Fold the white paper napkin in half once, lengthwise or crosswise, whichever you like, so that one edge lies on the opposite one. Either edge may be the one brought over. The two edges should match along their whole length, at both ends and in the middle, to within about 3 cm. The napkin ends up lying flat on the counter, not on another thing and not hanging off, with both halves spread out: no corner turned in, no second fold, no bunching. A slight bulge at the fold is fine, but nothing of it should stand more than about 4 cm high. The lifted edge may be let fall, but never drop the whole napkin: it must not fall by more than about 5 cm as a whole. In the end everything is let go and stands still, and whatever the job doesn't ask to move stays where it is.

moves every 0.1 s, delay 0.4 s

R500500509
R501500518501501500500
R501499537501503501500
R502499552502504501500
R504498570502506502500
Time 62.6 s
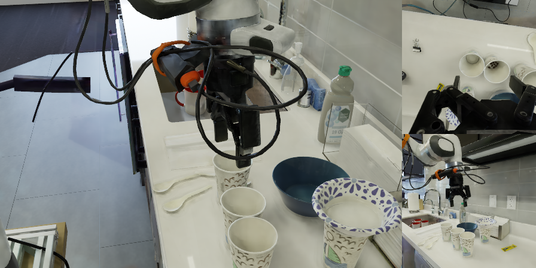C531 R516595386506600493466509593088e394513372

R504498581503507502500
R505498587503507503500
R505497589503507504500
R505497588503508505500
R506497588503508505500
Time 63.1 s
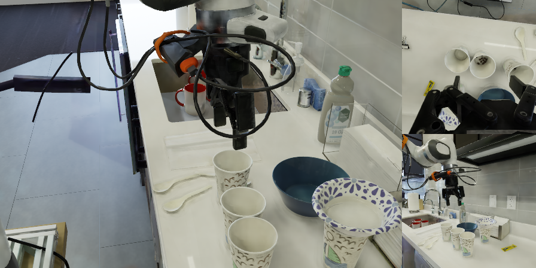C531 R515595405506600494468507595088e398513374

R506497588503508505500
R506498589503508505500
R506498583503507505500
R506498577502506505500
R506498564501505504500
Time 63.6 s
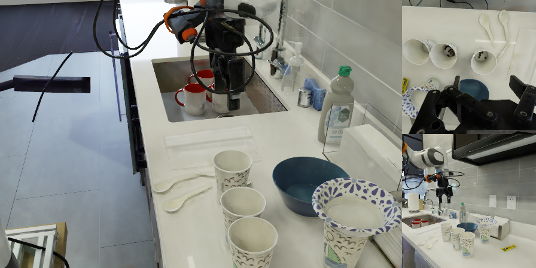C531 R515595439504600498475503597088e409513380

R507497553500504503500
R507497537499503502500
R506497526499502502500
R505497513
R503498505
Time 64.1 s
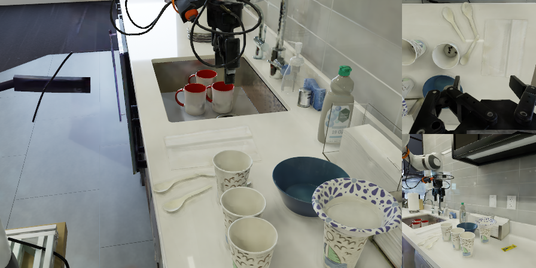C531 R515595465502600501479499598088e422515387

R502498500498502501500
R501498499497502501500
R500498499497501501500
R500498499
hold
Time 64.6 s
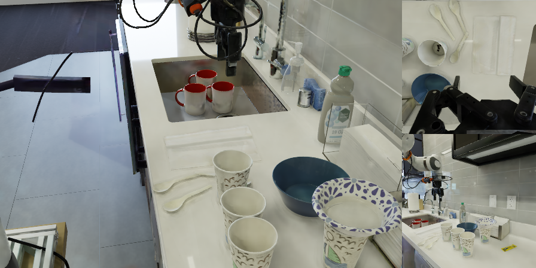C531 R516595474500600502480498598088e428517391

hold
hold
hold
hold
hold
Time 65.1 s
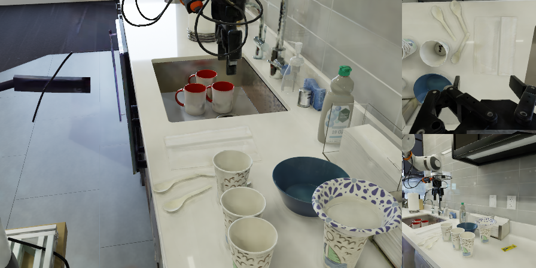C531 R517594473500600500481500598088e429517392

hold
R497509499500500499460
R495517499500500499460
R491536499501500499460
R488552500501500499460
R486569499501500499461
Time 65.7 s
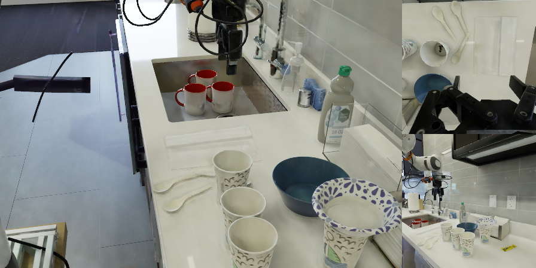C531 R517594473499600500481500598085e429518392

R484579498501500499471
R486584497501500498481
R488585496501500498491
R491583496
R493580497
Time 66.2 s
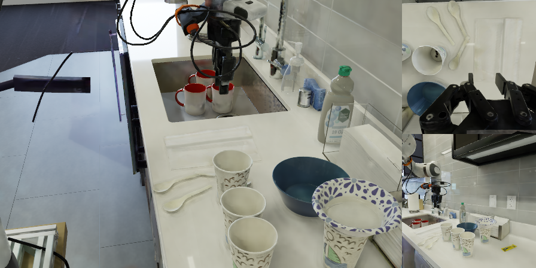C531 R513609474498600499481501598040e430518393

R496571497
R498563497
R500549497
R501538497
R502527497
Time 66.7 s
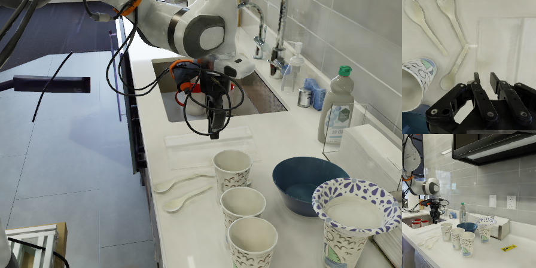C531 R509643474498600499480501598026e438522397

R502519497
R502513497
R502510496
R502506496
R502505496
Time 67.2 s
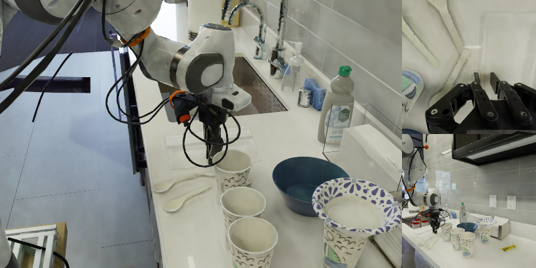C531 R509658474498600499480501598026e444526400

R501505495
R501505495
R501505495
R501505495
R500505495
R499504494
R498504494
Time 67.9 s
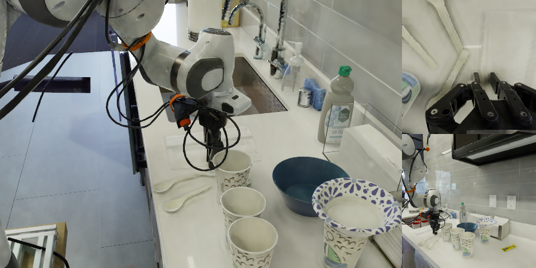C531 R509660474498600499480500598026e445527401

R498504494
R498504494
R498504494
R498504494
R498500494
R498496494
R498496494
R498497494
R498497494
R498497494
R498497494
R498497494
R498497494
R498497496
R498497498
R498497501
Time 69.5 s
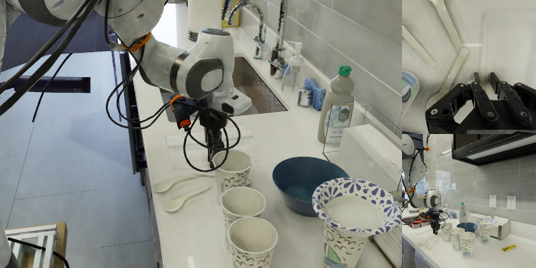C531 R510660474499600500481500598026e445527401

R499497502
R500498503
R501498502
hold
hold
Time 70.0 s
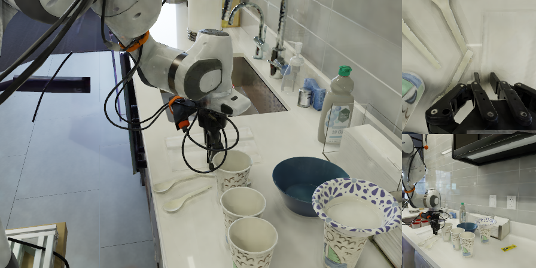C531 R509659472500600499481501598026e444526400

hold
hold
R501500501500500500473
R501500501500500500473
R501500501500500500476
R501500501500500500486
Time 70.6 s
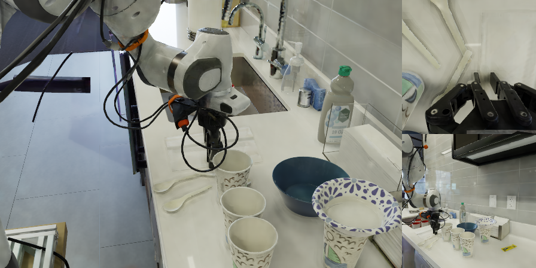C531 R509659473500600500481500598026e444526400

R501500501500500500491
R501500501500500500491
R501500501500500500491
hold
hold
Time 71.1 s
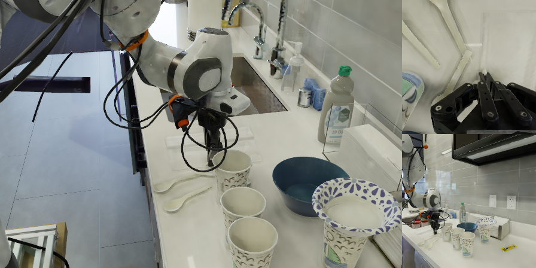C531 R509659473500600500481500598008e444526400

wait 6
R500494500503500501491
R500487500507500502491
R500474501512499502491
R500462499516498502491
R496454500518497502491
R493450500519496502491
R490451504518495501491
R488454508516495501491
R485462516512493501491
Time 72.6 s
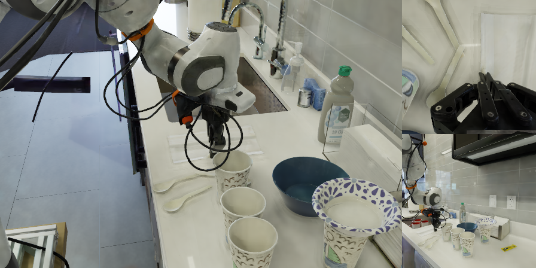C531 R510652476496599512483487598008e442524397

R482469522508492502491
R482485529504491501491
R483498535502490501491
R486513537499491501491
R489525537497492500491
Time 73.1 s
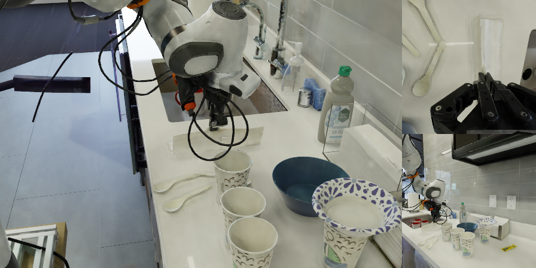C531 R509635482492594534479465591008e434519392

R493534536492494499491
R496538535488496497491
R498538535484498495491
R499538535481499493491
R500534532479500493491
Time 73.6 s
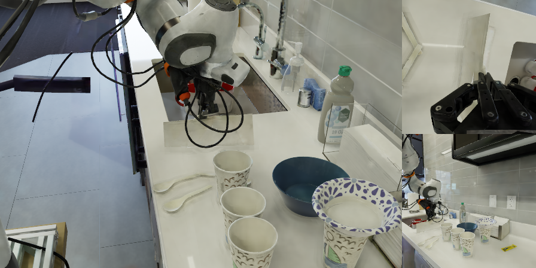C531 R501636495488594533468466588008e437522397

R501531529477501493491
R504524524479502493491
R506519520481502493491
R508514514485502494491
R509510509488502495491
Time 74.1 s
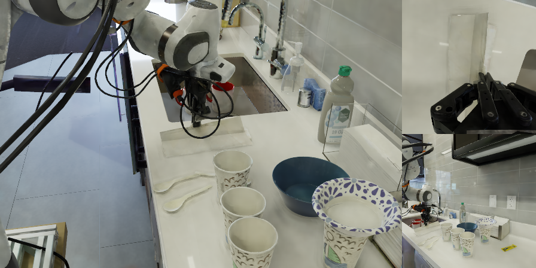C531 R497649507496599510463489592008e443530409

R510506504492502497491
R510504500495502498491
R509503498497502498491
R507502496497502498491
R505502496497502499491
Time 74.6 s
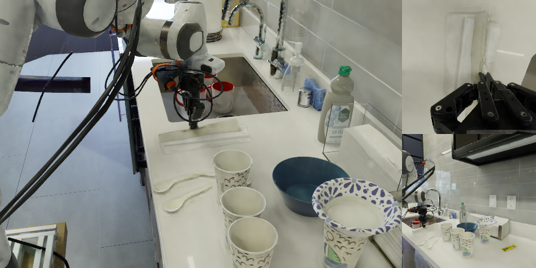C531 R496654513502600494463507593008e444538419

R504502497497501499491
R503502498
R502502499
hold
hold
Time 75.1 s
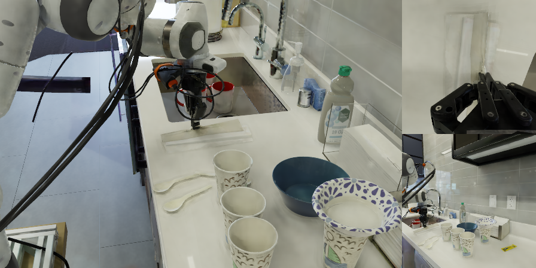C531 R497654513503600491464509593008e445539421

hold
hold
hold
R499499500501500500522
R499498500501500500522
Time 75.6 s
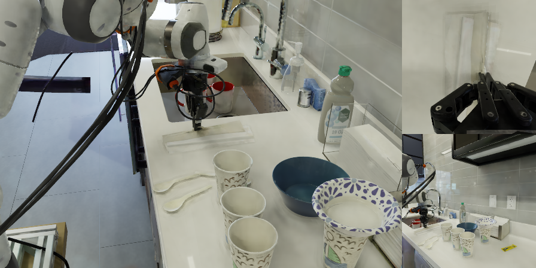C531 R498655512503599490464511593008e446540422

R499498500501500500522
R499497500501500500513
R499489501
R499481501
R501464501503500501500
R503450500504500502500
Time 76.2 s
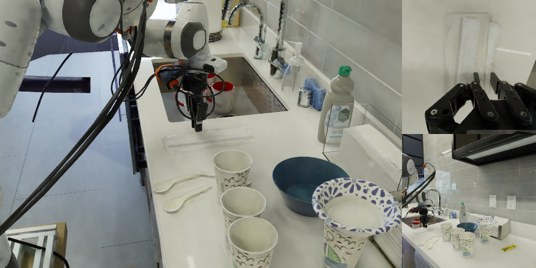C531 R498655512503599490464511593029e445540422

R507434498505500503500
R511425496505499504500
R516422494506499504500
R520423493506498504500
R522431492505498504500
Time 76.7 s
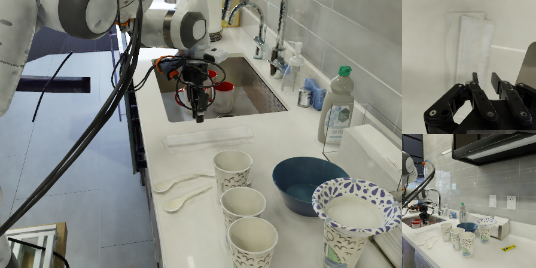C531 R500644514504600492466509594031e444537419

R522438492505497505500
R520451494504497504500
R517460496503497504500
R512472498502497504500
R508481500502497504500
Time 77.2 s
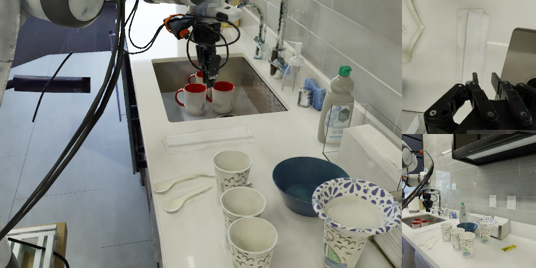C531 R508617512503600497467504594031e442532414

R505491503502497504500
R503498504502497503500
R502502504502497503500
R501503503502497503500
R500502503502497503500
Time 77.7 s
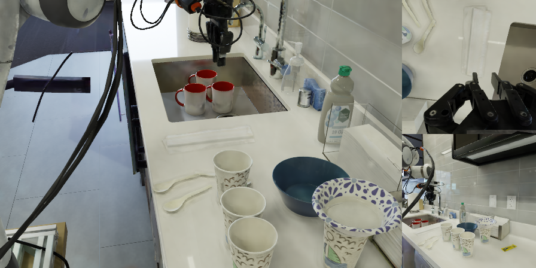C531 R514602510502600498467502594031e443532413

R500502503502497503500
R500501502502497503500
hold
hold
hold
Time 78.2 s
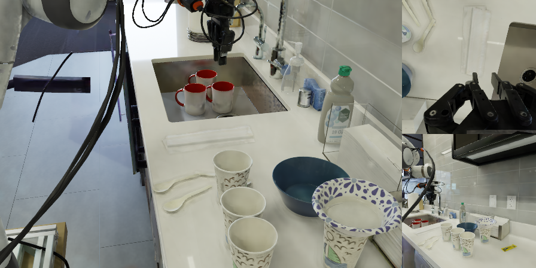C531 R514603510502600499466502594031e443532413

hold
hold
hold
hold
hold
